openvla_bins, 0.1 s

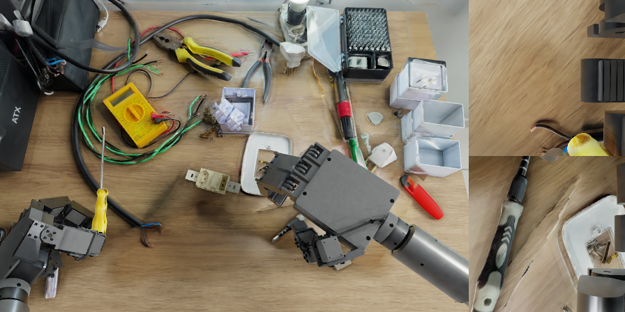R 91 87 536, -26 38 89, 36 89 -27, 32, tips -59 -70 134, -66 -108 131, -42 -127 131, -5 -90 64. L -223 136 538, 76 22 61, -59 -14 79, 14, tips -57 93 118, -58 119 116, -26 119 111, -11 105 32. Camera 619, -2 -33 -94

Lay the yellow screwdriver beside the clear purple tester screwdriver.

134 129 131 142 136 115 70 128 128 128 128 128 128 128 128 128 128 128 128 124 145 132 114 102 132 22 128 128 128 128 128 128 128 128 128 128 128 128
